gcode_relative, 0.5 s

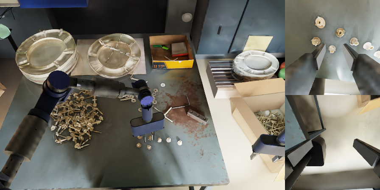R 420 -464 117, 1 1 -100, 1 -100 -1, 90. L 484 67 54, -4 -6 -100, 41 -91 4, 37. Camera -71 23 1086, 63 9 -77, 13 -99 0

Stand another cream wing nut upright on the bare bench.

T2 G91 G1 X123.2 Y21.6 Z7.4 A-1.7 B-24.4 C-17.8 S35.9
